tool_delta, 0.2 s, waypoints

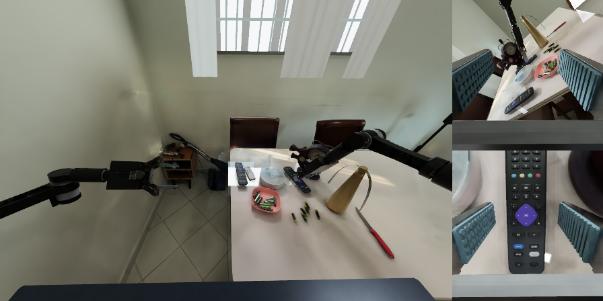R 412 570 575, -11 91 40, 96 0 27, 64. L -177 374 381, 98 13 12, 0 67 -74, 65. Base. Camera 623, 0 57 82, 100 -1 0

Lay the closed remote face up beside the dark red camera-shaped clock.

R500501456500500500501 L499500500500500501501 B500500500
